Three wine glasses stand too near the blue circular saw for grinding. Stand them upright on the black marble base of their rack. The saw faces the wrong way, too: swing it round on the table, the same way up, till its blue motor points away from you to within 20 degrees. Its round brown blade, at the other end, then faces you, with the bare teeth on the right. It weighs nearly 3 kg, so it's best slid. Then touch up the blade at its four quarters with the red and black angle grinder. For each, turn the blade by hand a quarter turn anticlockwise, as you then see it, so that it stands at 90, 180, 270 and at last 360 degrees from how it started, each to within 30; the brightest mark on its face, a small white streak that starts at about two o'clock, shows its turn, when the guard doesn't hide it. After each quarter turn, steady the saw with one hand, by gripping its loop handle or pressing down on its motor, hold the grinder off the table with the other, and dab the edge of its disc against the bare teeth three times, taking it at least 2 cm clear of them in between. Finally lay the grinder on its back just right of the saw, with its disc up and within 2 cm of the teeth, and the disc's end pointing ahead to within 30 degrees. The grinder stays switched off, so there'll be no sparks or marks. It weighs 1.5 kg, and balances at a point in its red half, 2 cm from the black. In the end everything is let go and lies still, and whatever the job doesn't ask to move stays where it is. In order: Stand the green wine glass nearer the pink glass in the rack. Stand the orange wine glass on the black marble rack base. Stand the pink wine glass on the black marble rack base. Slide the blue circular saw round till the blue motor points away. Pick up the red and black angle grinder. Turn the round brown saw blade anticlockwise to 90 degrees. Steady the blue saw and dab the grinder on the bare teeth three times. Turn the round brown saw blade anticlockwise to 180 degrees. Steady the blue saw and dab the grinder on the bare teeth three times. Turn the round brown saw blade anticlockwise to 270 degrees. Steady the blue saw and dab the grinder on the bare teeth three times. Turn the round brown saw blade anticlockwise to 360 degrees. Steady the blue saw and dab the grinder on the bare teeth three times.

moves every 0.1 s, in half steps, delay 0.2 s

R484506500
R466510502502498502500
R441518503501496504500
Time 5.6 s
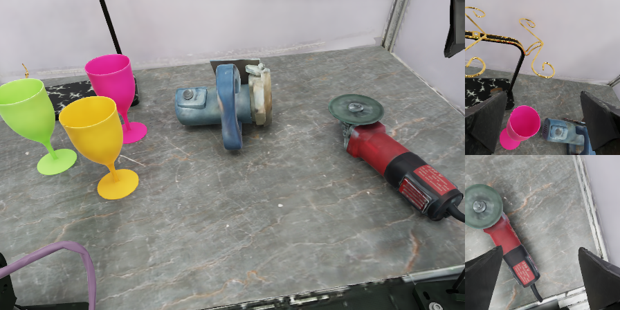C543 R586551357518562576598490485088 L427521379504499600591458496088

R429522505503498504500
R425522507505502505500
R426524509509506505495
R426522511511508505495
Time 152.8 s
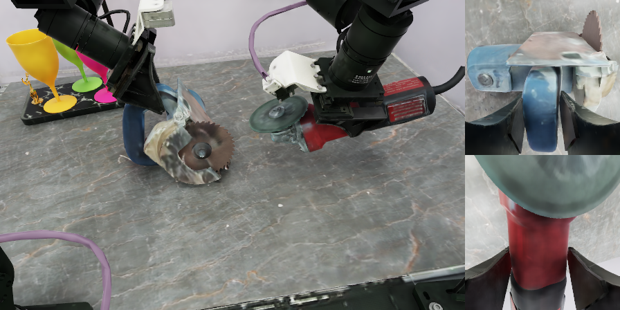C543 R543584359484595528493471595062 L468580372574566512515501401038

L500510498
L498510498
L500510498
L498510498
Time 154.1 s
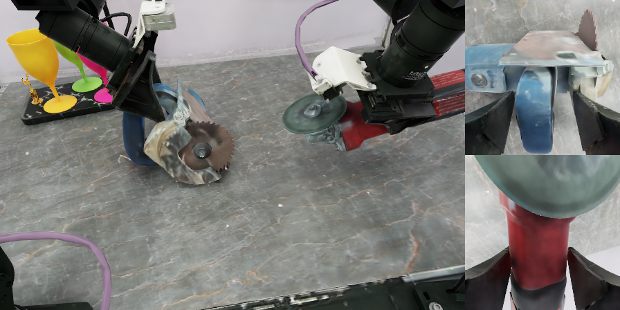C543 R559580354484594529487468594062 L468580370574567510515499401070

R545506475494472497490 L510412485492494513500
R549504476494470497490 L534428468482490518500
R536506482494474499490 L534452466480490516500
R516508488494478501490 L544466467477486519492
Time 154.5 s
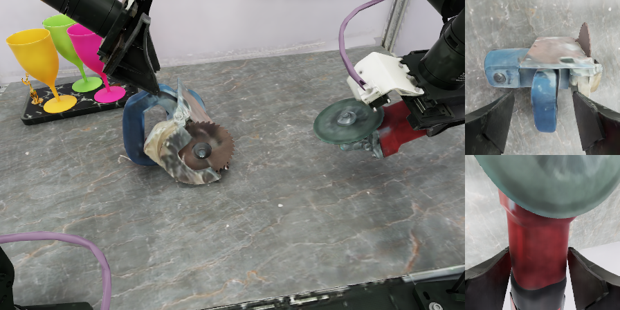C543 R570578349485595528478470593062 L469567372572569511515501401070

R491514495494482503490 L546484471473480523492
R480516502495486505490 L553490476473478525494
R477514505495490507490 L566502474476482529500
R481514506497492508490 L563516476478480534500
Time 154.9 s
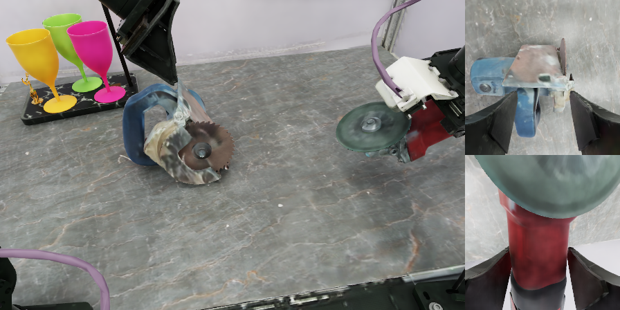C543 R576577347486596526472471592062 L477563367567574507517495402063

R481512506497494508490 L546516484482482532500
R483512506497496506490 L544530489487484537500
R487510506 L539540495491486539500
R491506509 L531536498496488536500
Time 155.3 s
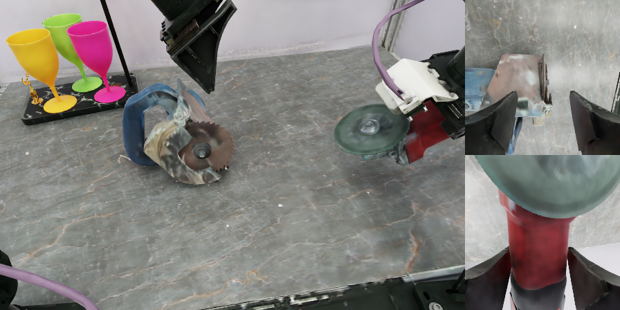C543 R575578346484596525470471591062 L491565361555583500520486403063

R493504509 L528550499495492538500
R495502505 L519558506497492538500
L517558512500492536500
L514570514500494536500
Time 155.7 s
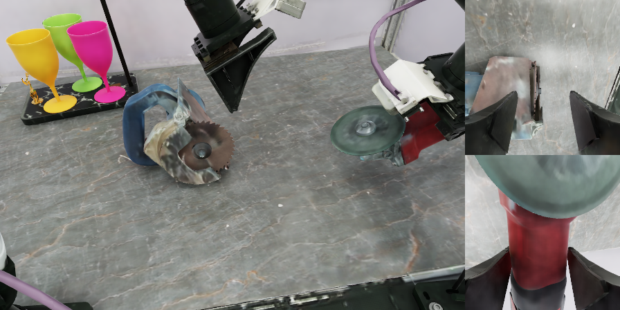C543 R573579347482595524469472591062 L498573358540591496523486404063

L510572513500494536500
L510572517502494536500
L502568514502496532500
L495560507503496527500
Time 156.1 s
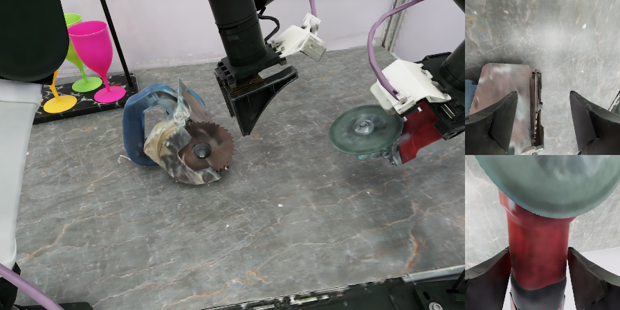C543 R573579348482595524469471591062 L503585359525597494526487404063

L487546504503496521500
L487530506504496515500
L485532504502496512494
L485532504503496510494
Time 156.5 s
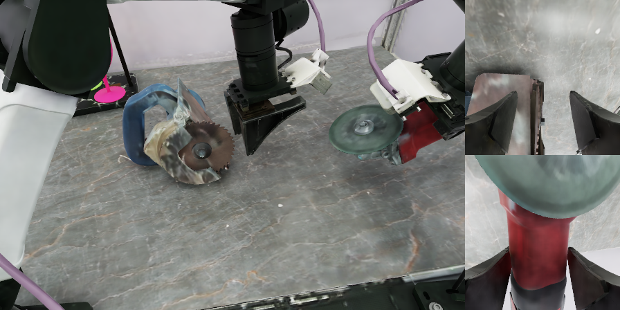C543 R573579348482595524470471591062 L503594358513599493527490404063

L486534502501496510495
L488528502501498508500
L491524505503498506500
L492524503503498506500
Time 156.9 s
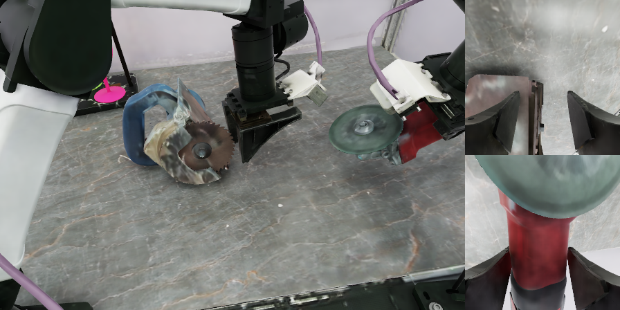C543 R573579348482595524470471591062 L501598357510599492528490404057

L492524503503498508500
L493518505503498506500
L495512507503498504500
L493510507503498504500
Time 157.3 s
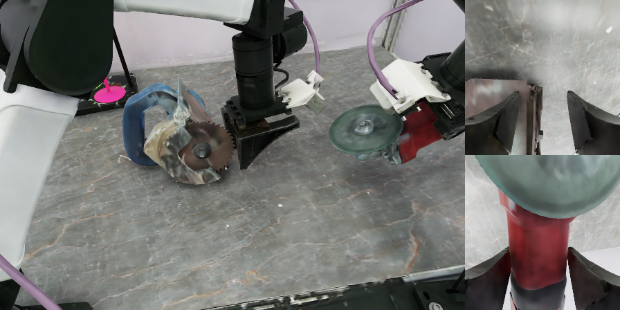C543 R573579348482595524470471591062 L501601356508599492527490404057

L493508507503498504500
L493504507503498504500
L493502507503498504500
L495502505
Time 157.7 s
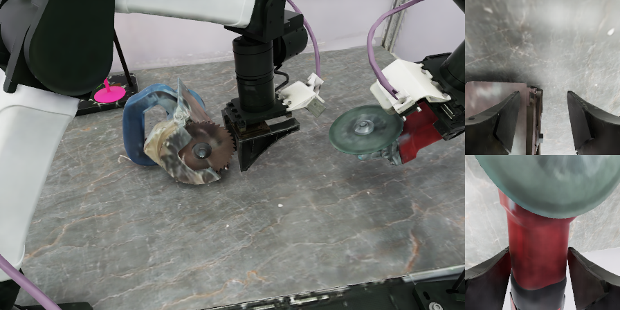C543 R573579348482595524470471591062 L501602356508599492527491404057

L496502503
L498502504
hold
hold
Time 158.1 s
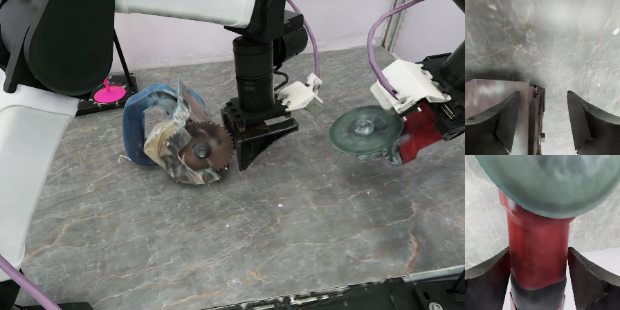C543 R573579347482595524470472591062 L500602357507600494528493404057

hold
hold
hold
L502498502
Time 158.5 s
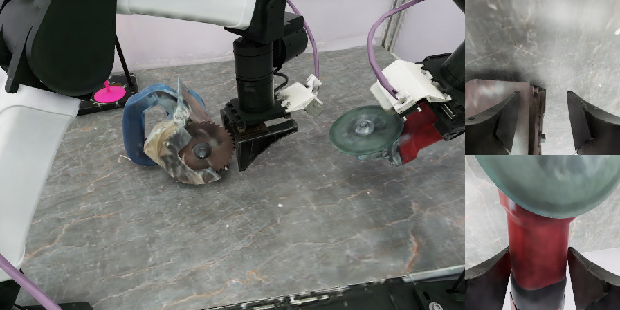C543 R573579347482595524470472591062 L500602357506600494528493404057

L502496502
L502498502500498498460
L502498502500498500460
L502498502500500500461
L502496502500500500487
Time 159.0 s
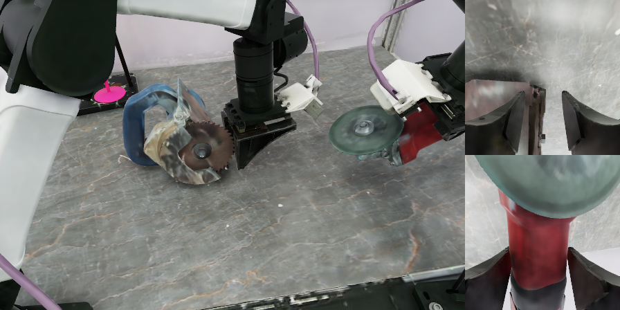C543 R573579347482595524470472591062 L500602357506600494528493404031

L502496502500500498493
L503496494
L502496496
L503496494
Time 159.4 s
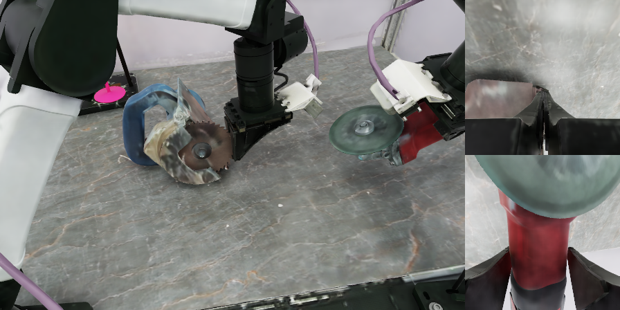C543 R573579347482595524470471591062 L500602358505600495529494404002

L502480496499500490500
L502462498500500484500
L498446498501498476500
L497432496502498470500
L491424495504500466500
L483426494506500468500
L475436493503502472500
L471446490503502474500
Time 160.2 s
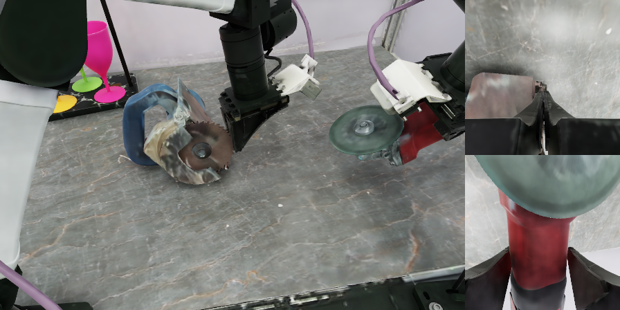C543 R573579347482595524470471591062 L500597358516599496530491405002

L465452490503502474500
L461456489505500474500
L455456488505500476500
L453460488503500478500
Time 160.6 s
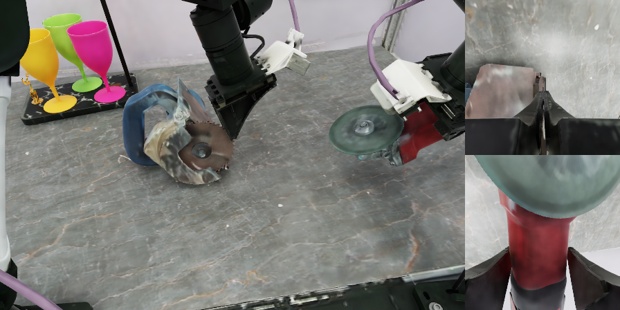C543 R573579347482595524470471591062 L498589359532595499528489405003

L451466488503500478500
L449470488505500478500
L459478489504500484500
L469484490503500492500
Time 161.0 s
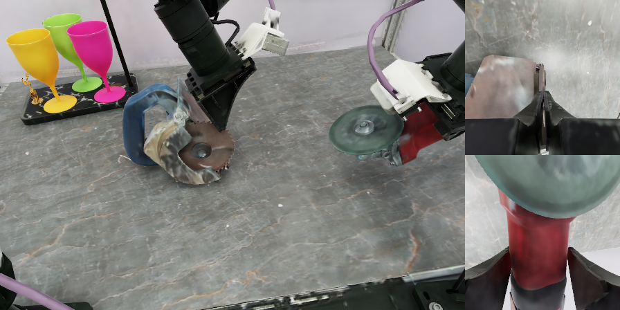C543 R573579347482595524470471591062 L493585358545590500528486405003

L481492490
L485494490
L485494490
L485494490
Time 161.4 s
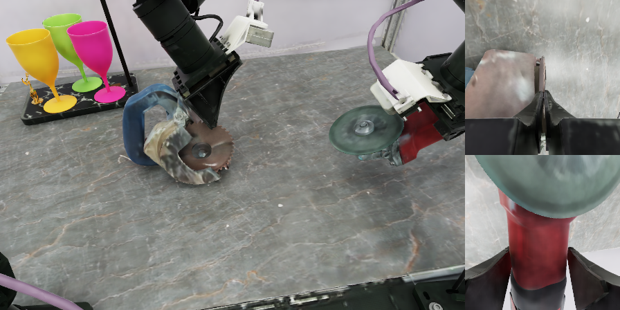C543 R573579347482595524470471591062 L490583358549587501528486405003

L485494490
L487494492
L491494493498500502537
L495494493498500502537
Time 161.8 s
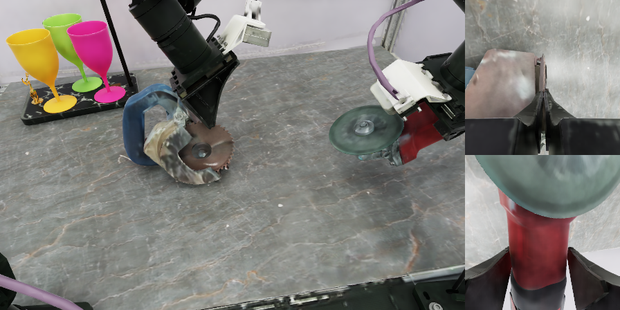C543 R573579347482595524470471591062 L490583358550587502526487404003

L502472500500500496537
L511450511503498490512
R494500503 L507424523506498487517
R485500506500504502490 L502402536506498481510
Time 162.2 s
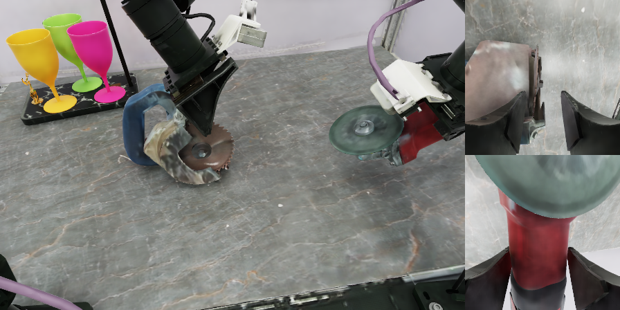C543 R573579347482595524470471591062 L487581355548588500527485405046

R479500509500506502490 L495394540507500479507
R485500510502508502490 L497426526504502484500
R473500521502514502490 L479454526508508483508
R462500532504520502490 L462476530510512483508
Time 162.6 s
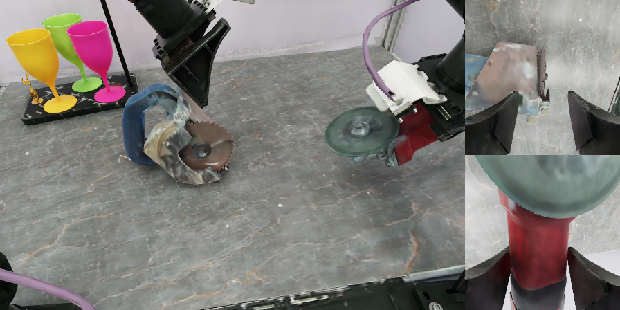C543 R571579347481595523469472591062 L486568360554584504529486406059

R451498538506522503490 L448476542515514480505
R444494545507524507490 L438486547521516478511
R445488552511528507490 L440498543527522475510
R447480556513530506490 L439508541529524473508
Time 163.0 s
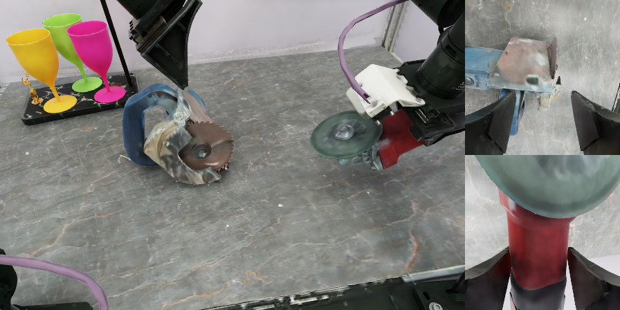C543 R566581347482596522471474592062 L479564364559581506529486405066

R461474554516526504490 L462508534525522479500
R448468560517528506490 L483526538527520481500
R440468563519532506490 L502544536525520481500
R448470558518528504490 L508546529520518484500
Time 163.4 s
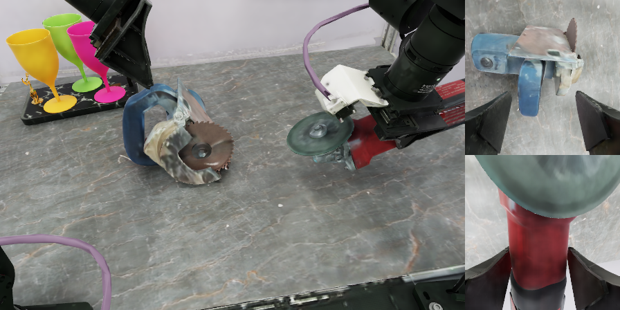C543 R557583349482596522479474594062 L466564369566574510524491403077

R449472556517526506490 L514546534520512486500
R461470554518526504490 L522540537520510488500
R468470550516526502490 L526544531515508490500
R470472549516522502490 L525538529513506492500
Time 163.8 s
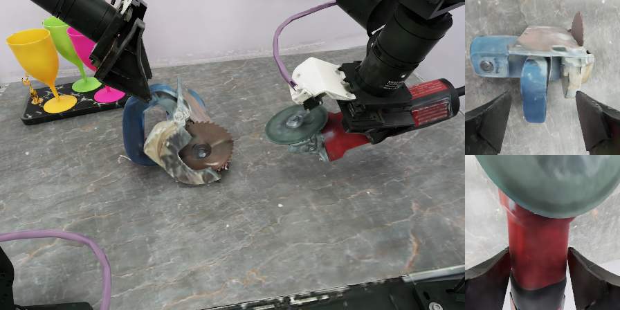C543 R549583353482595525486472595062 L465571369570571509518494402077

R474472547516520502490 L525532529513506492500
R483470542516516500490 L521524527511506493500
R487470541516514498490 L520522521509504493487
R487472541514512498490 L518520514507504493487
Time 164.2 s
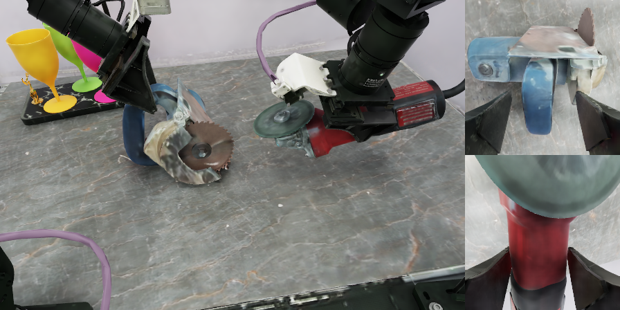C543 R545583355482595526492472596062 L466577371571570511518497402077

R485474540514510498490 L517526506505504495491
R483476540514508498490 L516522504505506495500
R485474538514508498490 L515516506507506493500
R489472537514508498490 L517508508509504493486
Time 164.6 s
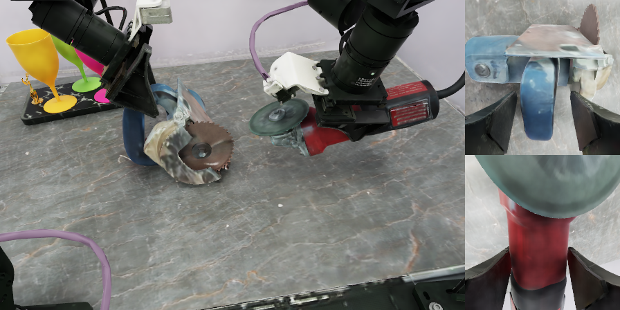C543 R543584356483595527494472596062 L466580370571569511518497402064

R494470535514508498490 L517502512509504493486
R496470536514508498490 L516496514509504493490
R498470534514508498490 L516496514507504495500
R498470534514508498490 L517496512507504495500
